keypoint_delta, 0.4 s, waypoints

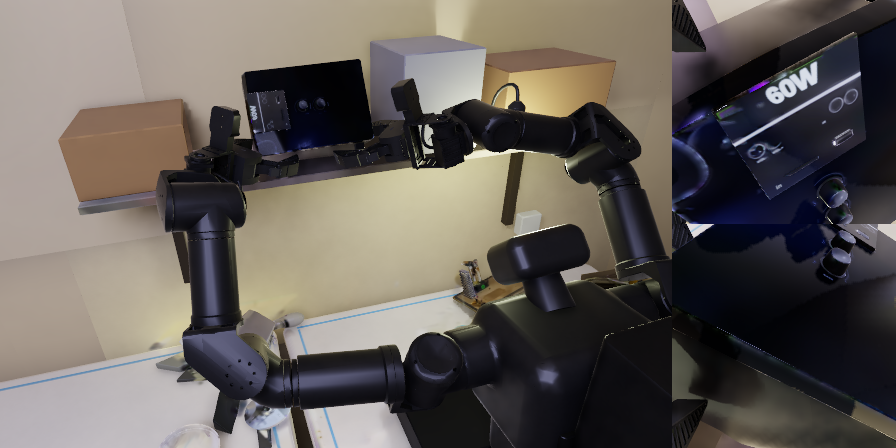R 0 352 1001, -80 22 56, 53 -19 83, 108. L -143 352 972, 40 17 90, 88 19 -43, 108. Camera 1060, -2 48 87, 100 4 0

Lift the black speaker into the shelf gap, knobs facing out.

R496515525497491494489481496 L511516528499495502502482501
